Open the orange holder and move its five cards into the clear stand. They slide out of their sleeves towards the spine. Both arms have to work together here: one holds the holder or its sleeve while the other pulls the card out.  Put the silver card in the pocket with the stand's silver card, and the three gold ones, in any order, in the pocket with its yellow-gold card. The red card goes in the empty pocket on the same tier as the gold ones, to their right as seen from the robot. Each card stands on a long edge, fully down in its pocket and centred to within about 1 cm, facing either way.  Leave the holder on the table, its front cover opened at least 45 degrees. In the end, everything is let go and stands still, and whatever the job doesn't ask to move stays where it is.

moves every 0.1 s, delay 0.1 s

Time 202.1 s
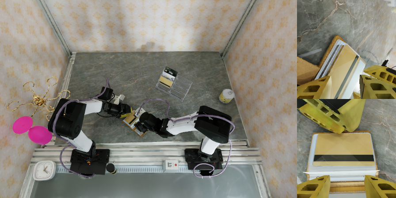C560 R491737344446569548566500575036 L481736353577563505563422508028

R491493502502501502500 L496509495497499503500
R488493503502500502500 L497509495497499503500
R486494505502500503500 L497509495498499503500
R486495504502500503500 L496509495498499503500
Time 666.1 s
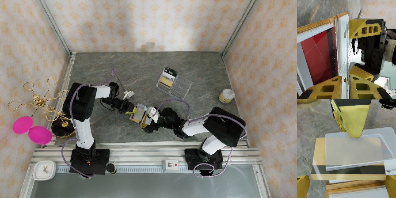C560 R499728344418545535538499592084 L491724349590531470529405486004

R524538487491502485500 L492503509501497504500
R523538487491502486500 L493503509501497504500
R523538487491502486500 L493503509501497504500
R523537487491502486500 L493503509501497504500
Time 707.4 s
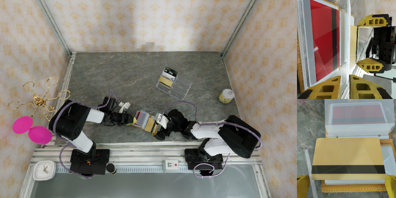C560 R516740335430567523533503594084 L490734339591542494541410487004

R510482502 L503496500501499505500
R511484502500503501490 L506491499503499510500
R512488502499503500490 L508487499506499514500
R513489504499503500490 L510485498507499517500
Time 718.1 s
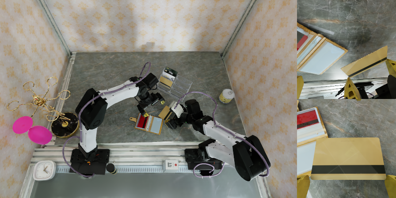C560 R537731350440569540557501582084 L517723355544589487577470556092

L507515503475481509500
L508516501477483508500
L508518499480485508500
L506518497482487508500
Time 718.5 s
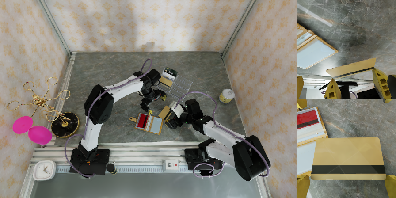C560 R537731350440569540557501582084 L521725360545587479567483573092

L505517497485490507500
L505517496487492506500
L505518495488493506500
L506518495488493506500
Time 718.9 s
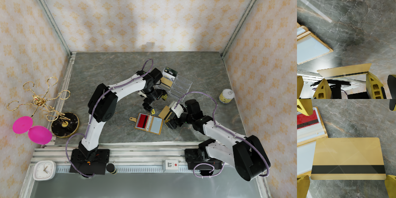C560 R537731350440569540557501582084 L523726361545586477562488578092

L507518495488494506500
L504517494489496506500
L502516492490497506500
L499515491491498506500
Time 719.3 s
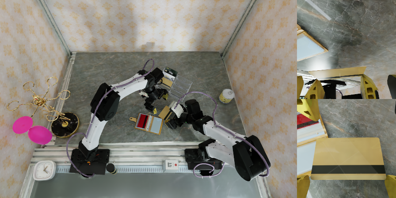C560 R537731350440569540557501582084 L525727362546586476559491580092

L499515491492498506500
L499515491492498505500
L499515492492498505500
L499514493493499505500
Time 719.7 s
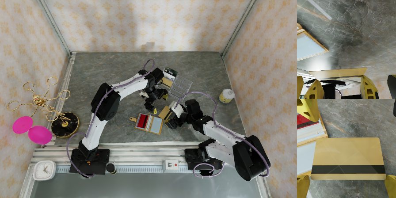C560 R537731350440569540557501582084 L525727362545586475558494581092

L499509495495499504500
L499503496
L500499497
L501498498
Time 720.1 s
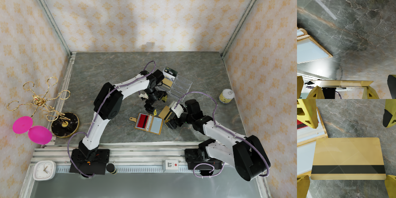C560 R537731350440569540557501582084 L525731360542586471557501582092

L501498499
L501498499
L501498499
L501498500
L500498500
L500498501
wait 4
L502499498
L504500496
L506501494
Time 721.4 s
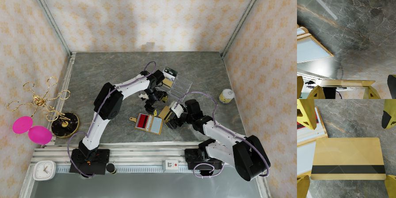C560 R537731350440569540557501582084 L525731360542586470557501582092

L508501493
L506501496
L506502497
L506502498
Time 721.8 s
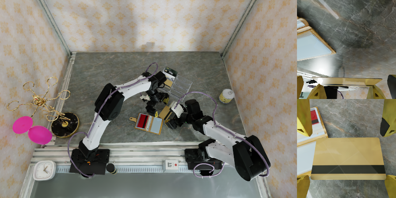C560 R537731350440569540557501582084 L527731357541586469558502582092

L506502499
L507502498
L508502498
L506502500
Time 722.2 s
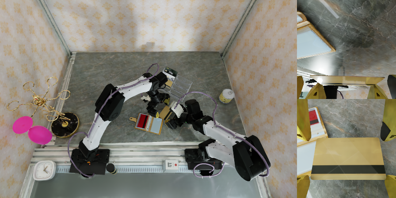C560 R537731350440569540557501582084 L528731356541586469558502582092

L505502501
L503502503
L503502504
L503502503
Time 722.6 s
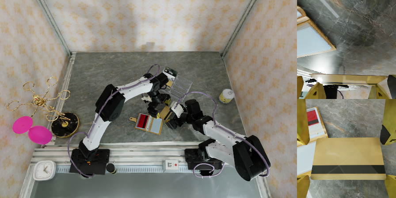C560 R537731350440569540557501582084 L529731355541586469557503582092

L503502503
L502503503
L500503501
L499503500
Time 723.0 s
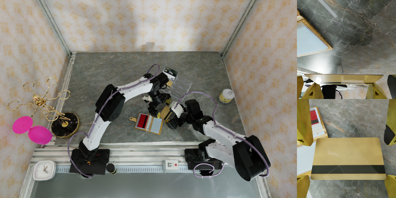C560 R537731350440569540557501582084 L530731356542586470557501582092

hold
hold
hold
hold
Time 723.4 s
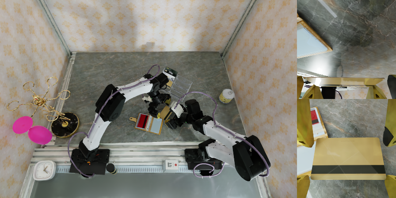C560 R537731350440569540557501582084 L530732356542586470557501582092

hold
hold
hold
L499499500500500500482
L500498500500500500482
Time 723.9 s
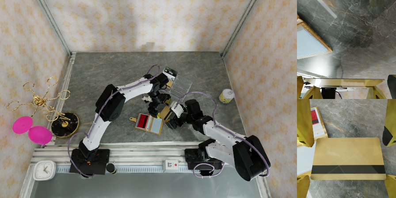C560 R537731351440569541557501582084 L530732356542586470557501582088

L500498501500500499489
L500498501500500499490
L500498501500500499490
L500498501500500499490
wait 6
L501498499
L501498499
hold
hold
hold
hold
hold
R500500500500500500514
R500500500500500500510
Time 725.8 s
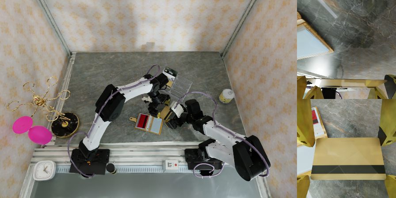C560 R537731351440569541557501582085 L529732356542586470557501582084

R500500500500500500507
hold
hold
hold
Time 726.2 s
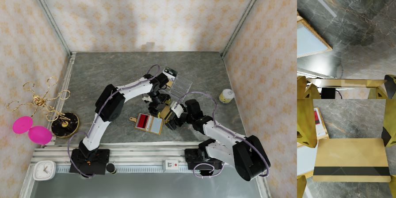C560 R536731350439568540556502583092 L530731356543585470557500582084

R503500500 L494499502
R505501499 L490497505
R506501497 L485493508
R508501495 L479489512
R507503493 L481487514501501502490
R506507491 L486485514502503503490
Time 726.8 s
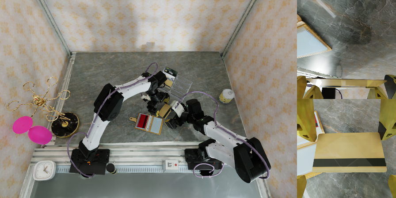C560 R537729351439566543557500582092 L527730358544585471557499582084

R505510490497499498500 L493482514506507504490
R505511490496499498500 L496483515510510505490
R504510491497499498500 L492491515514512508490
R504509492497499498500 L489500513516514511490
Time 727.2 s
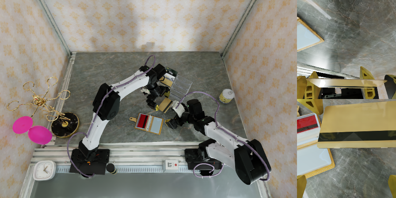C560 R538729351438566543557500582092 L528719364545586477561489578084

R503508493497499498500 L489505512517515513490
R502505495 L490504514519516513490
R501503498 L493505513520517513490
R501501499 L493508513520518514490
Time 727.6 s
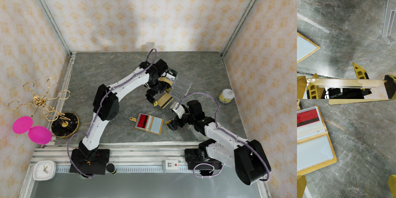C560 R538731349439568541556501583092 L527714368539591488571478566084

R499500499 L493508515521517514490
R497500499500499499500 L494506517522517513490
R492499499499497498500 L495506519522517512490
R490499499499496497500 L497501520523517511490
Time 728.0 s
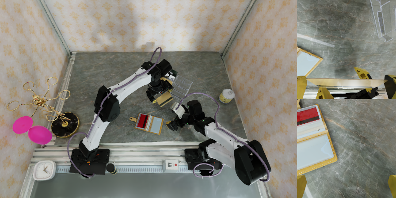C560 R539731349439569540556501583092 L526713370531595500583473549084

R484498499498494495500 L499497522525518510490
R480493502499493494500 L500493524526518508490
R476489505500492493500 L502490526527518507490
R475489506500491492500 L502488527528518506490
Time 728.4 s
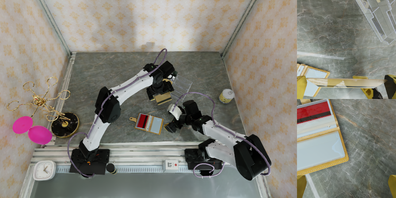C560 R534732346439573532549503587092 L526713373525596511592473528084

R474492504499490491500 L503487529529518505490
R473494502499489490500 L504488530529518505490
R470495500499489489500 L507489533529517505490
R468495500499488488500 L509489536529517505490
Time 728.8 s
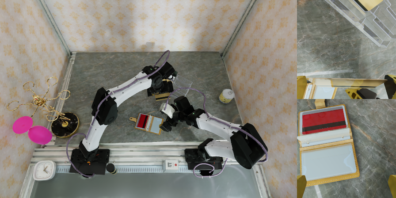C560 R525731345441578522538503593092 L525711377524593526596474505084

R471496501499491490500 L510490538528516504490
R475497501499493491500 L511490539527516504490
R481500501500496493500 L512489542527515503490
R483501501500497494500 L512488544527514503490
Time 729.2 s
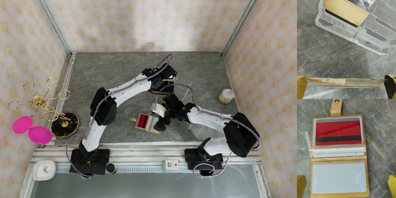C560 R516730343445583513527503596092 L527712384527588539596478483084

R484503502501498495500 L513489546527513503490
R483503503501499496500 L512490549526512503490
R484504504501500497500 L510493550525511503490
R485503506502501498500 L509499548522509503490
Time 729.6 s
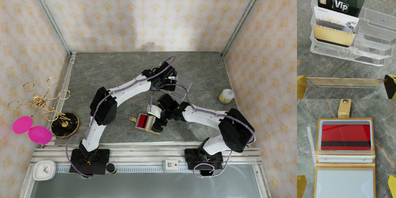C560 R513732342448585509522503597092 L531708392534580550592484463084

R486502507502502498500 L508507543519507504490
R487499509503502500500 L507512533513503504490
R487497510503503501500 L506518530511502504490
R487497511503503501500 L505521528509501504490
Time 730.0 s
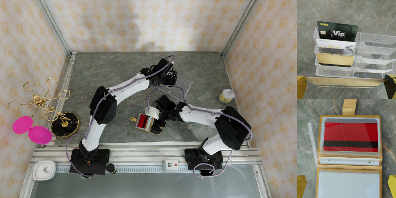C560 R512734340450586507521504598092 L533704399539572558588490453084

R487498510503503501500 L505519529509501504490
R487498510503503501500 L504518529509500503490
R486497510504503501500 L504518529508500503490
R486497511504503502500 L505515528508500502490
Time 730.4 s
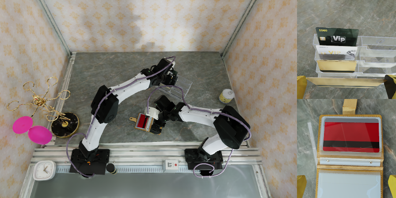C560 R511735340451587507521504598092 L534706402540570560586495449084

R486498510503503502500 L505514528508500502490
R488497511503503502500 L505512525507499501490
R489497510503503501500 L505510523507499500490
R489497509503503501500 L505508521506498500490
